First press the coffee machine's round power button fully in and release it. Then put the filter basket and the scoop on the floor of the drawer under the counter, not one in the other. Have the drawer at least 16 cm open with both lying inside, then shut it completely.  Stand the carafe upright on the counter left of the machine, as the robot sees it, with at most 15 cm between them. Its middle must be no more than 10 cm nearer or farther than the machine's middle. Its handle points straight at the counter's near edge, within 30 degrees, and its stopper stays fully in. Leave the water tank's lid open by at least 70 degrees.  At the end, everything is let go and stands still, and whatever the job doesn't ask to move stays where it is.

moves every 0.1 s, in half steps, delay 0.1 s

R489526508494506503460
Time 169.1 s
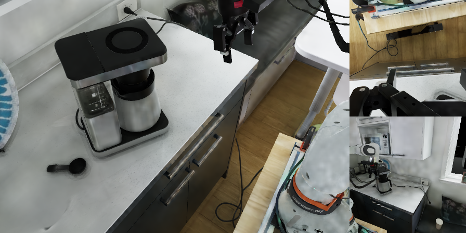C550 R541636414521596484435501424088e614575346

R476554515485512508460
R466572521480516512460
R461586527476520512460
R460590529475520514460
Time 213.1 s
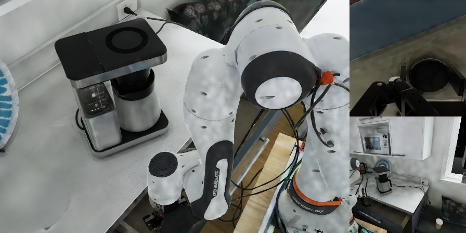C550 R494756355500600500414500448065e541591363

R500500500500500500518
R500500500500500500510
hold
hold
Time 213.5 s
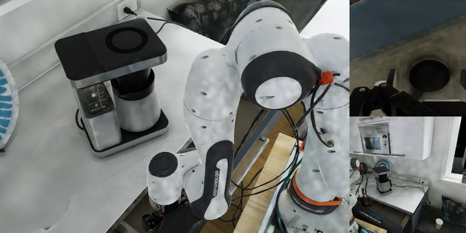C550 R494756355500600500415500448088e541591363

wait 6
R500480500503502499500
R502458501508504498500
R502412501514508494500
R505370503524512490500
R507334504527516487500
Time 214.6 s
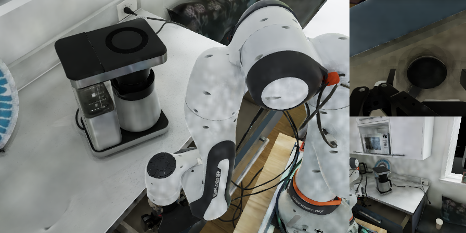C550 R493753355501600503414502449088e545589361

R510316503529518488500
R516358504520514492500
R517364507519516494500
R518368509520518492500
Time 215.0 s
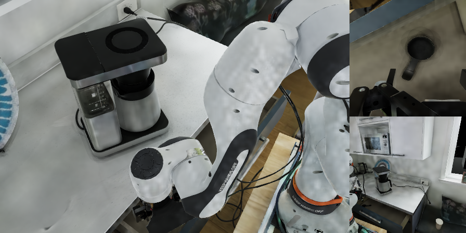C550 R491731355505599516411512455088e562578357

R503360515520520497500
R484348517519522503500
R467346523517524511500
R458348532516524517500
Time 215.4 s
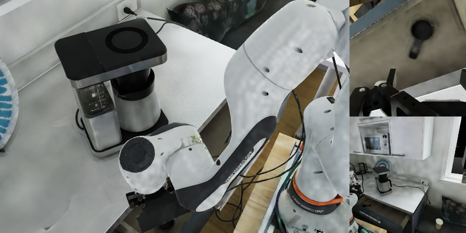C550 R488713357506597524407514465088e574574357

R453352538516524522500
R448356543516524522500
R448358547516526522500
R445360548516526522500
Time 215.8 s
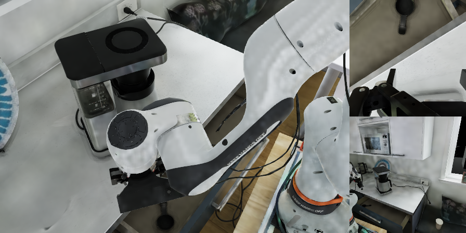C550 R478692361497596529403504477088e584572358

R443360547516526522500
R443362547516526522500
R443362544516526522500
R443362544516526522500
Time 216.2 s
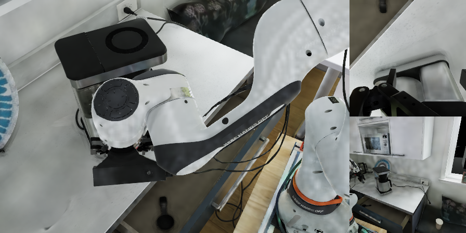C550 R468672368488593536401491489088e588572358

R443364544516526522500
R443366547517526520500
R448372556517530518500
R449378566517532516500
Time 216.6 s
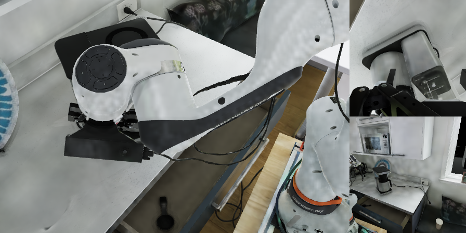C550 R458652374480588544402478499088e588572358

R454394587519538512500
R458408605518542509500
R471442580514534503500
R483472545507522499500
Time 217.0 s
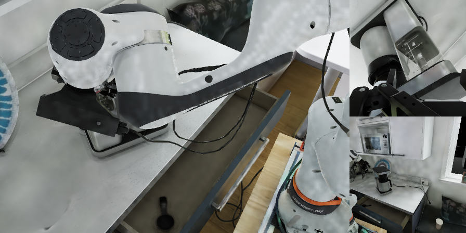C550 R452635387480581555406468513088e584572358

R492492516502512496500
R501496503502506496500
R506496501503504495500
R509494500503504495500
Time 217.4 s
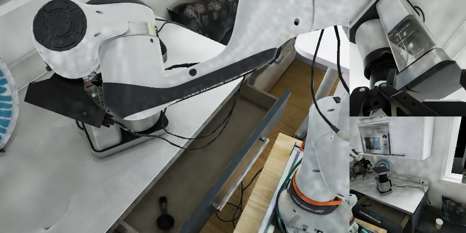C550 R449634391483580557407467518088e580573358

R507496499
hold
hold
hold
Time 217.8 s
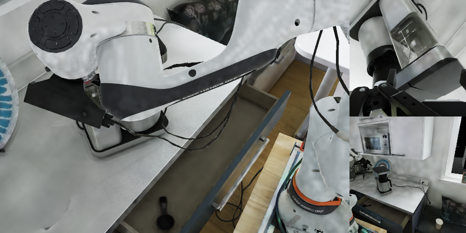C550 R450633390485580558407469519088e580573358

hold
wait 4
R488512519
R475526539
R474536541
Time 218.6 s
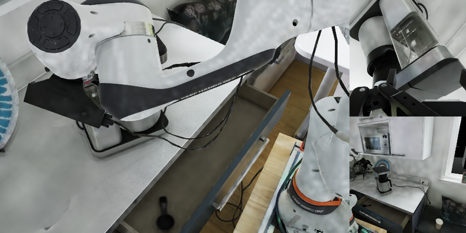C550 R450634391486580558407469520088e579573358

R472540532
R476540519
R483536507
R487532502
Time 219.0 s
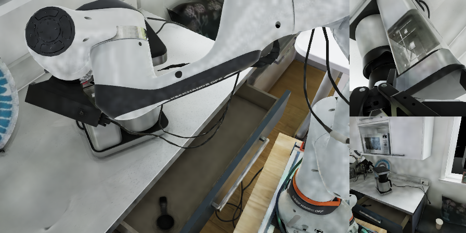C550 R448639396488580559407471521088e576574359

R493538501
R497546501
R499552502
R501560503
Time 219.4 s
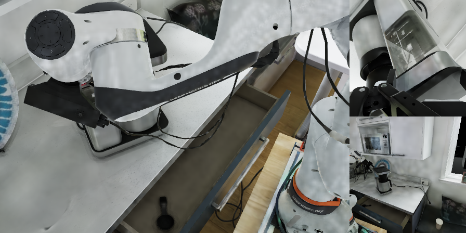C550 R447639396487579559407469520088e575574359

R505562503
R504552502
R501542498
R490516488
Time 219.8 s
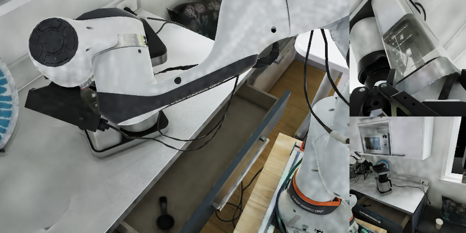C550 R446641396485579560407468519088e575574359

R480490478
R482478475502494492500
R486464475509488487500
R501464480518480478500
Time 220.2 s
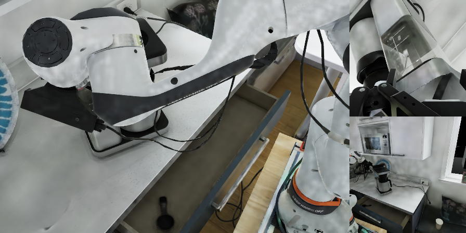C550 R444640394486579560407469519088e573574359

R510468490526474473500
R518474496528470468500
R523478499532468465500
R525480504532468465500
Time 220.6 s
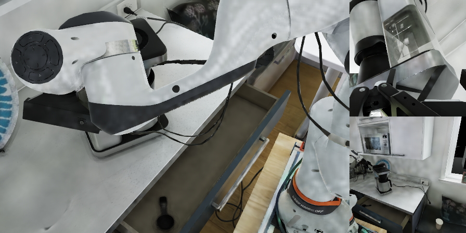C550 R445635393488572568402479506088e573575358

R526484507532468465500
R521488520527472471500
R515490535520476475500
R503490554514482482500
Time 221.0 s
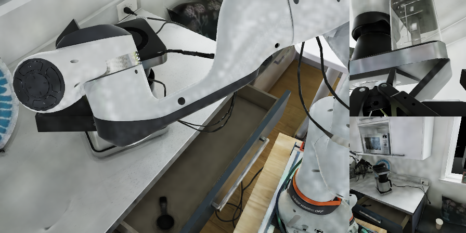C550 R447632395488563577401493491088e573575357

R493492569507488488500
R477488551502490492500
R459486526500490496500
R443482497499490497500
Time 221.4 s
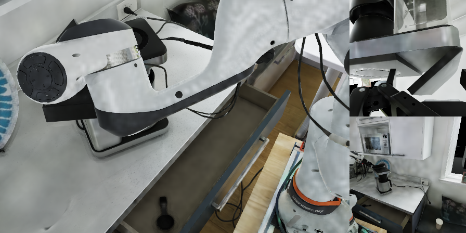C550 R447630403490560580401498488088e572575358

R434482479499490497500
R445488480500492496500
R449492477500494496500
R447498476498492495500
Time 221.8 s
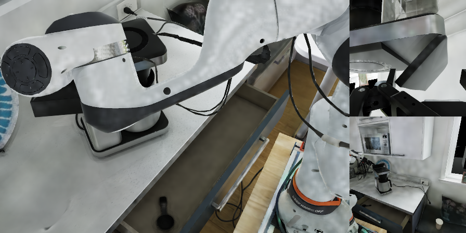C550 R442626402489559580401498488088e568576358

R445504475497492496500
R452510479497492496500
R457512482498494495500
R465506484500494496500
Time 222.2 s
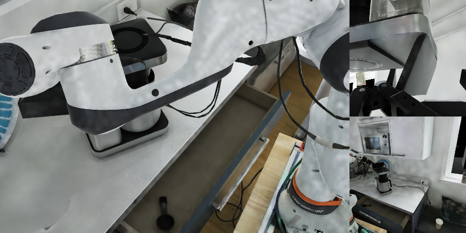C550 R437625400488560579401498487088e564578358

R470500484500494496500
R473496483500494496500
R474494484500494496500
R480496487501494494500
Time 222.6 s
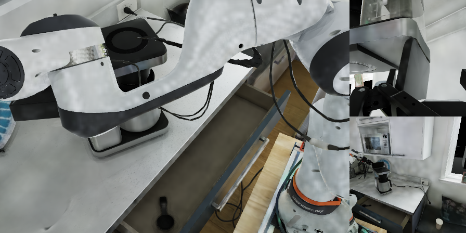C550 R433626399488560579401497487088e560579358

R485498490501496494500
R489498492501496494500
R490498493501494494500
R492498494501494494500
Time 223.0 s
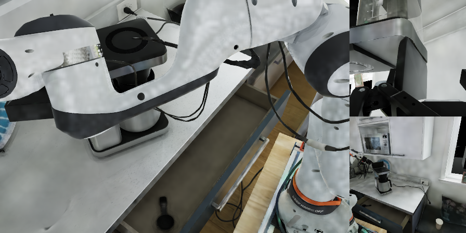C550 R432625398488560579401498487088e559580358

R494500494501494494500
R496500495502496496500
R497498496
hold
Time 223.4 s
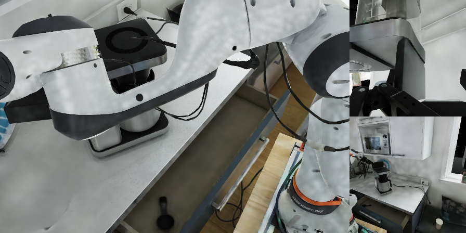C550 R431625397488560579401499485088e558580358

hold
hold
hold
hold
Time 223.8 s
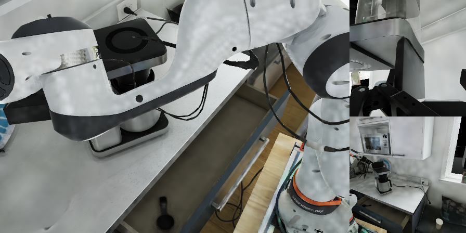C550 R431625397488560579401500484088e558580358

R516480479
R529458454
R554468445501494503500
R575482447503488506500
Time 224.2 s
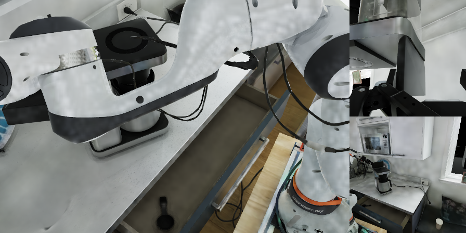C550 R432623394488559579401500485088e559579357

R595516466505484507500
R607542486508480511500
R605558499509480514500
R606568504508478515500
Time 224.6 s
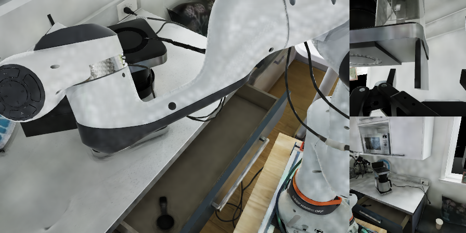C550 R440622388482557580403500478088e570576356

R609572508508478515500
R607568507505478516500
R606570513508480515500
R604572517508480515500
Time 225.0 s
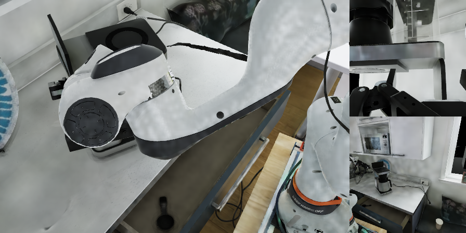C550 R451631389471552581405498468088e586572356

R594568518509482514500
R590574527510484510500
R583576535513486509500
R573572537511488508500
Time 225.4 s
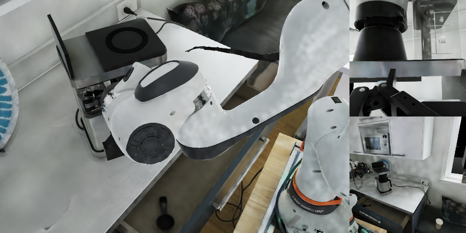C550 R462639392463544582408498460088e598572356

R566574546515490506500
R561572552516492504500
R554570551516494504500
R544558537508494502500
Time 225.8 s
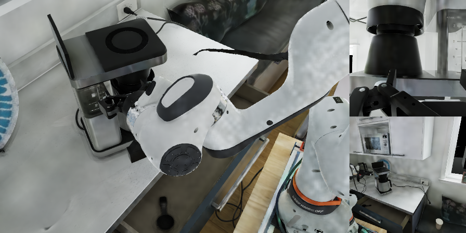C550 R469647399460534585410503456088e602572356

R538552531505496503500
R531548528505496503500
R529546527505496503500
R527546526
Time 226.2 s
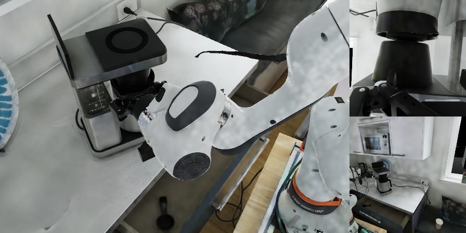C550 R472652404459528587411507455088e601572355

R526544523501498503500
R524540519501498503500
R523538517
R523536517501500503500
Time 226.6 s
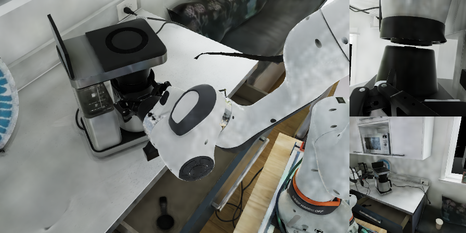C550 R474655407458525587412509454088e600572355

R525534518
R525532518501500503500
R523528512
R522526509
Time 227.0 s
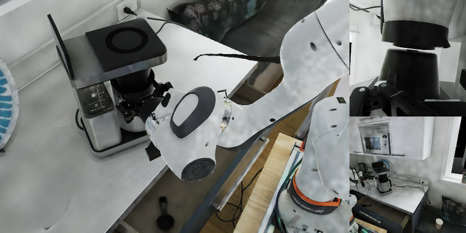C550 R474657409457524587412511454088e599572355

R521522507
R520520506
R520520506
R520520506
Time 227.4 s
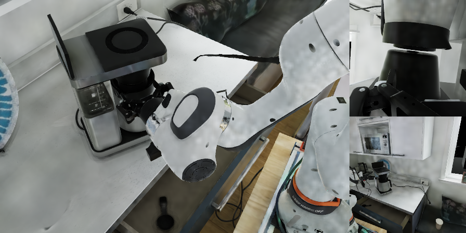C550 R475658409457523587412511454088e599572355

R518518505
R513512500
R506504497
R500498496
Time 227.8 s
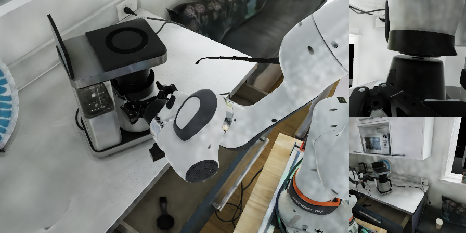C550 R477661411458524588411509455088e599572355

R500496496
R499496497
hold
hold
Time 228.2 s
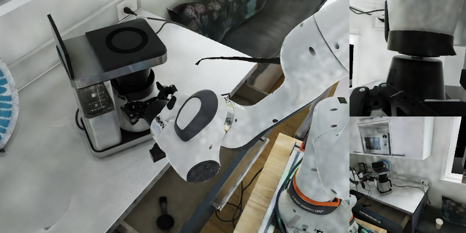C550 R477660410457524587411509454088e599572355

hold
hold
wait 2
R491502529495498504500
R483504559490496510500
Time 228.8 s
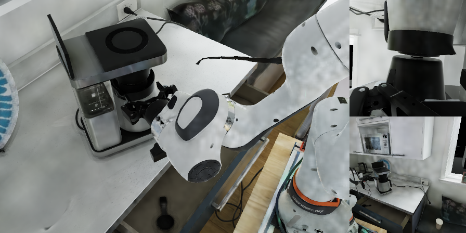C550 R477660410457524587412508454088e600572355

R481504565489496512500
R481504567490498510500
R475502555491498509500
R471502541494498506500
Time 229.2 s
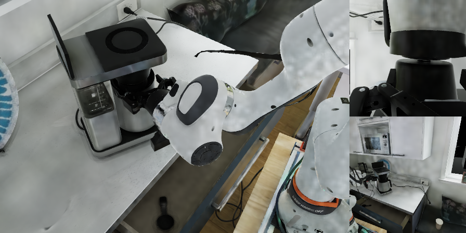C550 R476661419454525585413503452088e599572356

R471504534495500504500
R481506526
R491508522
R500508521
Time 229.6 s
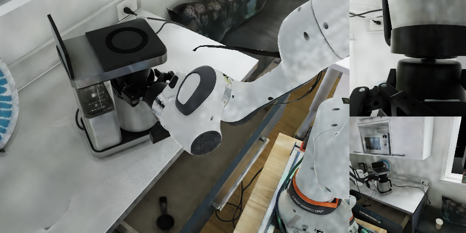C550 R475660423453526584413502451088e599572356

R506506519
R512506520
R518504521
R520504522
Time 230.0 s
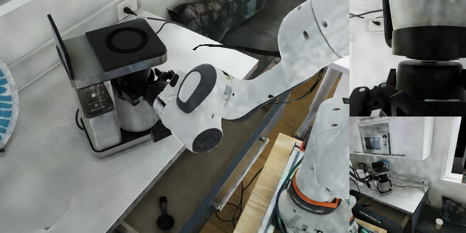C550 R475661424452526584413502450088e599572357

R524502524
R524502519
R519500515
R516500513
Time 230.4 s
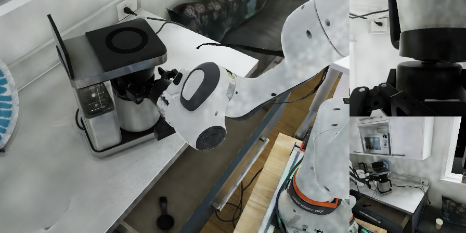C550 R478661426453527584413502450088e600572356

R510500510
R506498510
R504498509
R502498508
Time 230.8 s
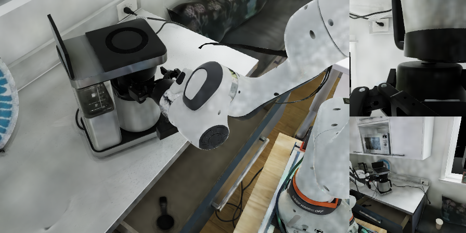C550 R479661427453527584413501451088e601572356

R502498505
hold
R496500498
R496500495
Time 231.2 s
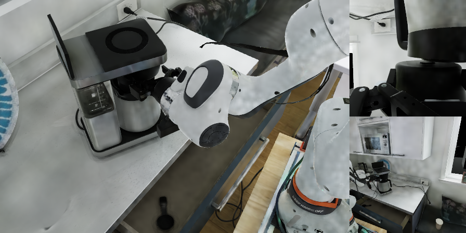C550 R480661428453527584412500452088e602572356

R496500495
R496500495
R496500495
R496500495
R497500496
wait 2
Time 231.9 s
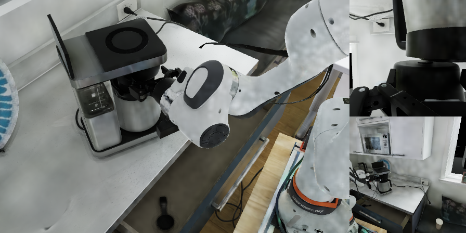C550 R480661427453527584413500451088e602572357

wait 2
R511500474489502492500
R524498447478506482500
R536494424467506473500
R541482411464504470500
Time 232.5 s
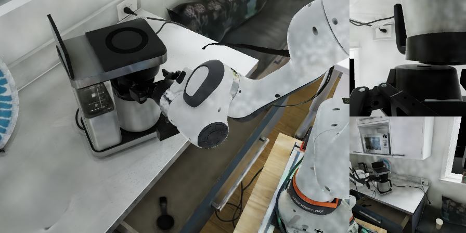C550 R481662424456534583411500454088e604573356

R545458415461500470500
R548444422458498473500
R549422433456494477500
R548404444454492480500
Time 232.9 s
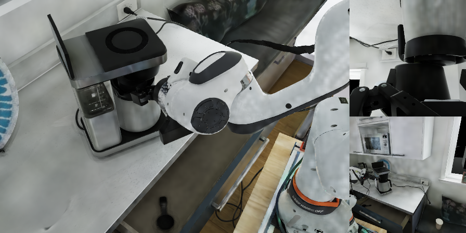C550 R486657412465555575410503456088e617575355

R548394464453492482500
R548396478452490484500
R545408506451490485500
R540420528449490484500
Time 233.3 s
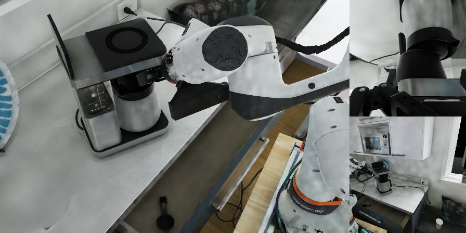C550 R492642407467573560411497454088e631581359

R535438550452492488500
R527450564456492490500
R519462562462492491500
R517474566462492491500
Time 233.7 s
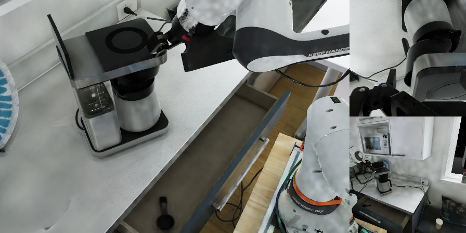C550 R497631415467585541412489453088e636584365

R514482568461492493500
R509488564464492495500
R504502570463492496500
R502514569463492496500
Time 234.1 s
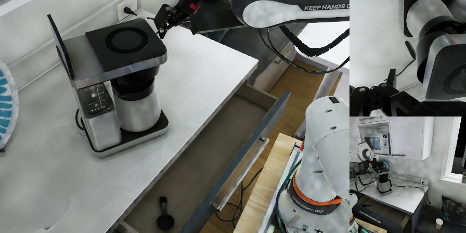C550 R501629427467591525413480455088e635584370

R502522564465492497500
R500526556470492497500
R497524544476492499500
R495520531480494499500
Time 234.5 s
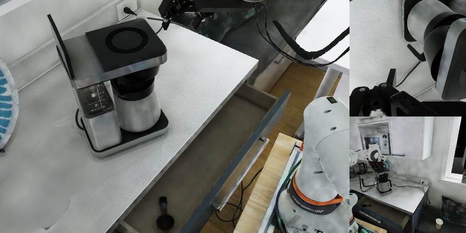C550 R502632437465593510414472457088e632583376

R494516524482494500500
R493512517485494499500
R493508514487494500500
R493506512488494501500
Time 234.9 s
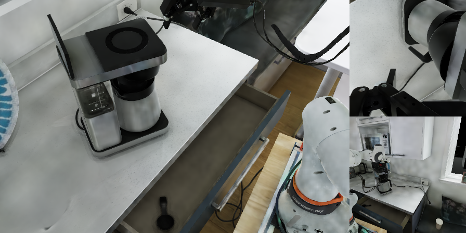C550 R502636442464593503414469459088e630583379

R493506512489494499500
R495506513489494499500
R494506511491494500500
R494502506491494500500
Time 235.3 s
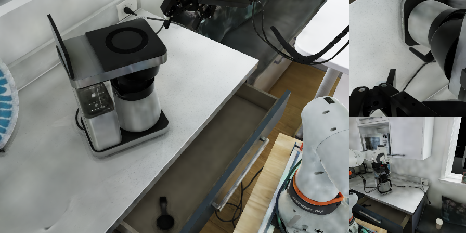C550 R503638444464593500415467460088e629583380

R495498502494494499500
R494494499496494500500
R495494497496494498500
R495494497496494498500
